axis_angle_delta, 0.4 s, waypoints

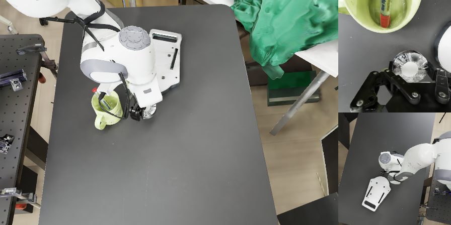R 533 -6 50, 0 0 -100, 44 90 0, 72. Camera 577 -449 910, 3 44 -90, 100 -6 1

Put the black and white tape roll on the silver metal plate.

position: 2.9 13.1 -0.1; rotation: -0.04 0.01 1.00 7.9; gripper: 3.2
